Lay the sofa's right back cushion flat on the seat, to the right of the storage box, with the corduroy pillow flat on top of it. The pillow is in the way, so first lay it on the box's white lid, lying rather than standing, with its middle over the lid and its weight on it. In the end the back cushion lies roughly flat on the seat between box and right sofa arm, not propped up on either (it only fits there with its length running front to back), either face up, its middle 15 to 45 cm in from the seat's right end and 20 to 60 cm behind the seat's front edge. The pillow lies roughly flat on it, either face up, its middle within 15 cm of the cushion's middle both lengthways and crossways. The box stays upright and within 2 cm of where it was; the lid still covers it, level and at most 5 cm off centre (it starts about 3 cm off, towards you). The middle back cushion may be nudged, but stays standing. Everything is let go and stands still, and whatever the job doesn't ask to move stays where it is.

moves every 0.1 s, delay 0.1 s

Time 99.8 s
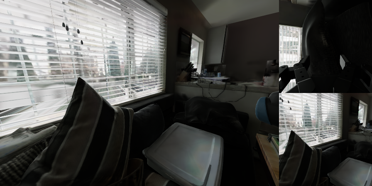C512 R753585438444535575532593481064

hold
hold
hold
hold
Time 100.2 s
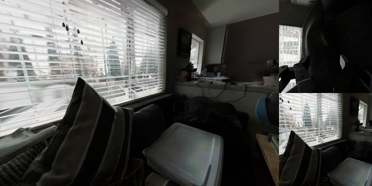C512 R753585437444535575532593480064

hold
hold
hold
hold
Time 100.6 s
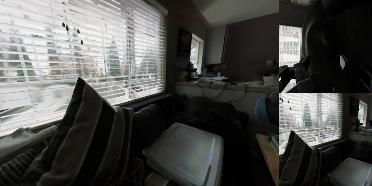C512 R753585437444535575532593480064

hold
hold
hold
hold
